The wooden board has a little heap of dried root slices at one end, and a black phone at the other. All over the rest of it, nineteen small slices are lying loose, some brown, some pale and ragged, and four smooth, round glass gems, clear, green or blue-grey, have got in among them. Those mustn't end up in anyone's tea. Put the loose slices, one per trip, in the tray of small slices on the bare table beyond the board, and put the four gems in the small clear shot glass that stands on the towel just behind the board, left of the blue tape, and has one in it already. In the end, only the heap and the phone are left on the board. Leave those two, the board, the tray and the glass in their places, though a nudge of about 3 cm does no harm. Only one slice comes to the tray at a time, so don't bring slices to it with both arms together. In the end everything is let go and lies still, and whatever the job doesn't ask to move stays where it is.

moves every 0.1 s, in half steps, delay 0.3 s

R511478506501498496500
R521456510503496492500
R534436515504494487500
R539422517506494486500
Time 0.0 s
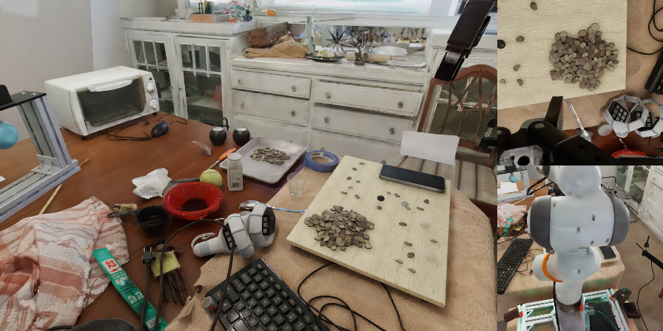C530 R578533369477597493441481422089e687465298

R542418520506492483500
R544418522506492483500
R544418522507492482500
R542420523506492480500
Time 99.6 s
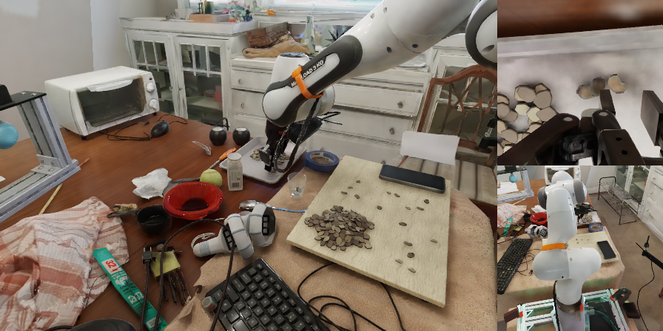C530 R518621451489599511440502420027e594505360

hold
R513474493499502499500
R523448486497502497500
R536426476496500496500
R546410464494500497500
R560414450493500496500
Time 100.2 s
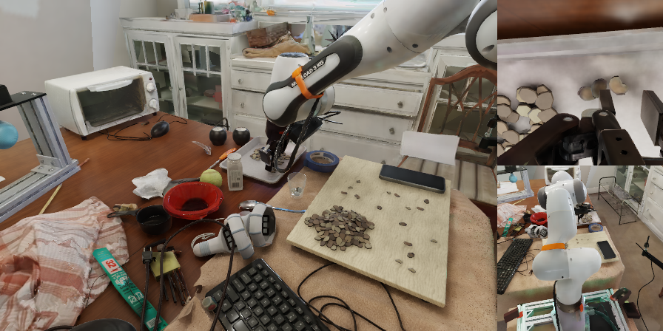C530 R518620451489599511440503420027e594504360

R570422437493500496500
R582442426494500494500
R587460420494498494500
R593476418493498496500
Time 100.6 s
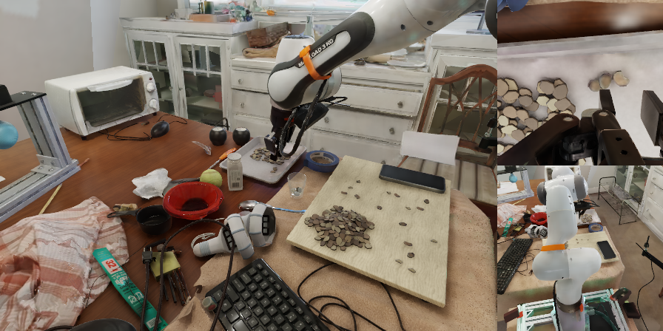C530 R523610450491599510439502420027e597497358

R593484418494498497500
R594488422
R591490425499496499500
R589490425
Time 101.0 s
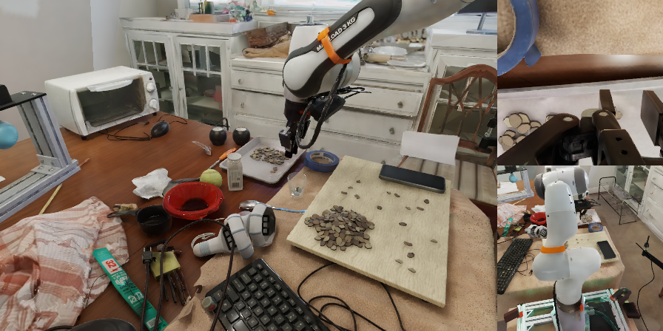C530 R534605442495600506439502421027e603486353

R586488428499494501500
R586488428499494501500
R584486429
R584488432500494503500
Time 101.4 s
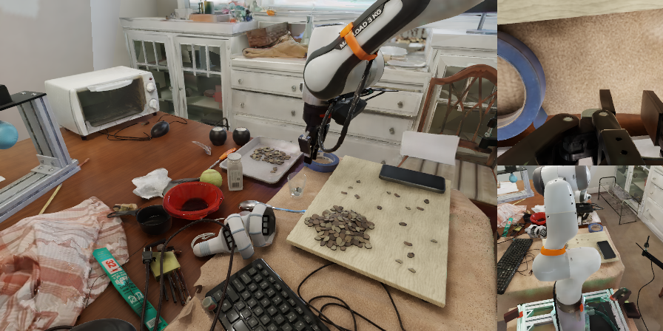C530 R547605433499600503438501422027e609478349

R583490430500494503500
R574504436500494503500
R560514444500494503500
R546518455501494504500
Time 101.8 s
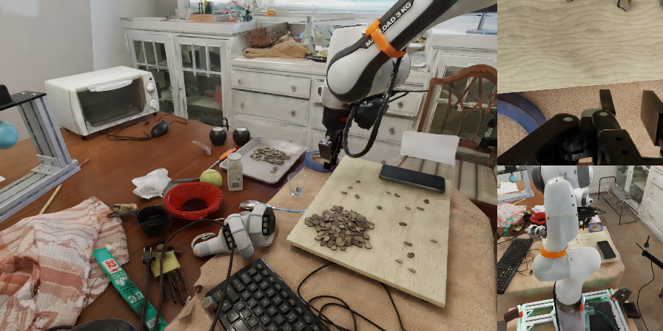C530 R559605425501600500438501422027e615472345

R529524469504494504500
R517524480506494506500
R510522487506494506500
R503520492506494506500
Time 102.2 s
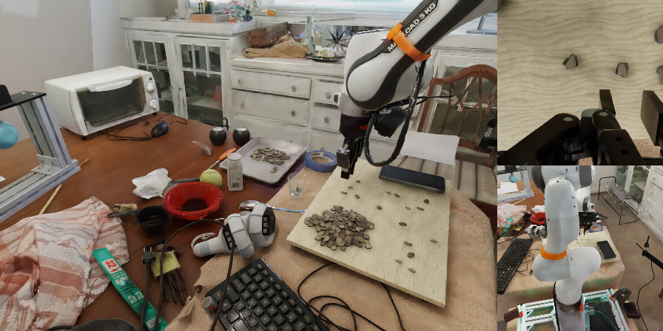C530 R568608418503600498438500422027e619469343

R500518494504494507500
R496520496504494507500
R494522497504496507500
R493524498504496507500
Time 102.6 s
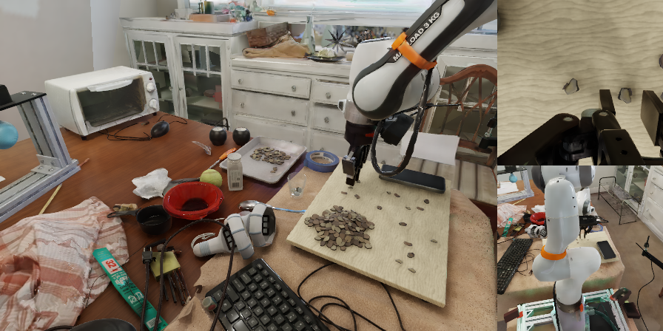C530 R571611416503600498438500421027e619469343

R493520501504496507500
R491516503504496507500
R491510503504496507500
R491506503504496507500
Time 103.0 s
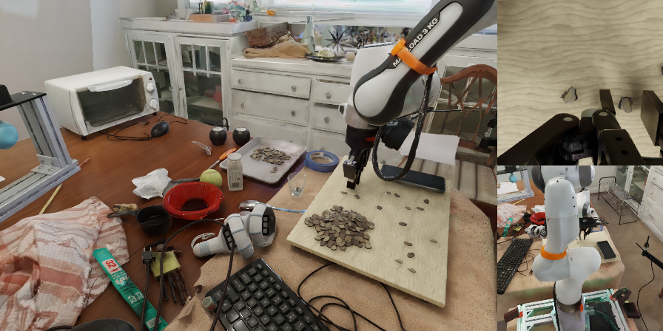C530 R571614415503600499439501421027e618469344

R491504503503496506500
R491502503503496506500
R493504501503498506500
R497502500
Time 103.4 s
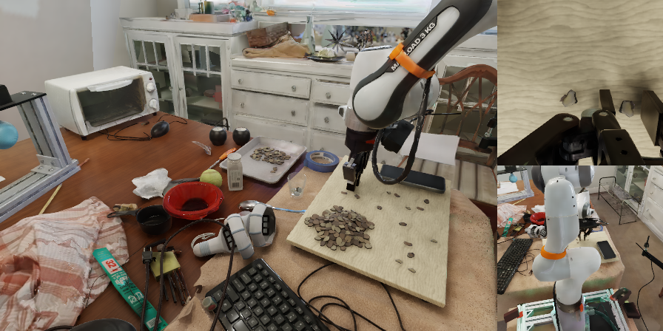C530 R571615415503600499439501421027e618470344

hold
hold
hold
hold
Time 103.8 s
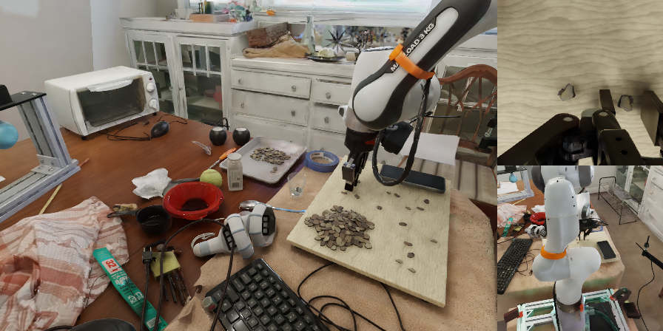C530 R570615415501600500440501420027e618470344

hold
R500498500500500500473
R500500500500500500473
R500500500500500500476
R500500500500500500486
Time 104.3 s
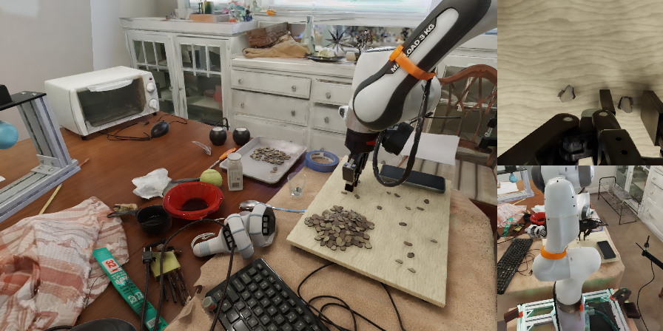C530 R570615415500600500440501420025e618470344

R500500500500500500493
R500500500500500500493
R491472506501500501493
R481446513
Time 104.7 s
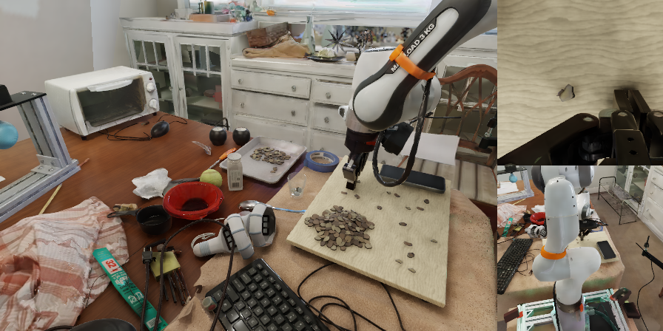C530 R570615415500600500440500420007e618470344

R462428524504500504493
R447420532
R434434536501500501493
R426454539501502499493
R419476543501502499493
R415494547501504499493
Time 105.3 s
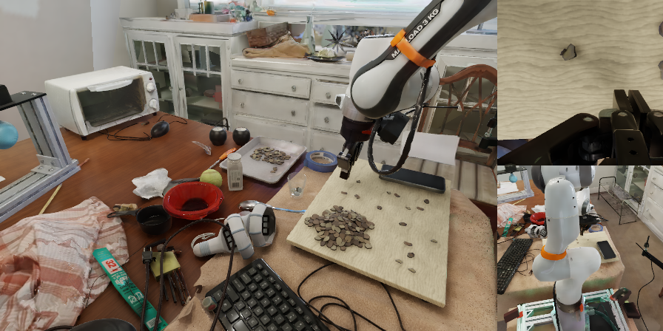C530 R565608419496600503441500420007e619469343

R412506553
R409514555500504497493
R407514557500504497493
R406514558501506499493
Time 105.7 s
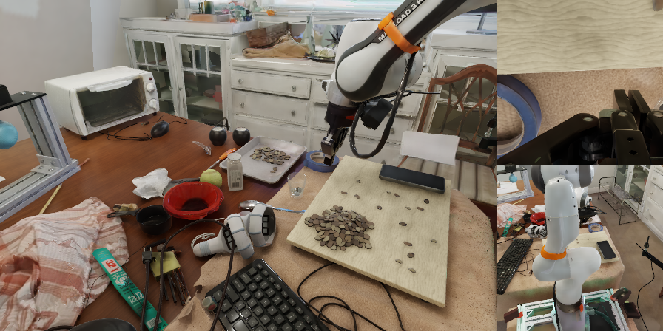C530 R554601425493600506441500419007e617470344

R406514558
R406516558500506500493
R407526557500504500493
R410536557500504500493
